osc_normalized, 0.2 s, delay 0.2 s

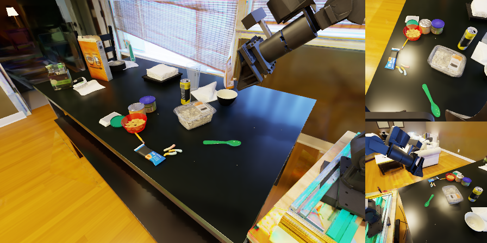R 341 4 304, 77 1 -64, 6 -100 5, 62. Camera 183 504 524, 51 -63 -58, -80 -60 -5

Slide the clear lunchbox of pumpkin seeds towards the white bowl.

[0.104, -0.122, -0.252, -0.377, 0.005, 0.138, -0.67]
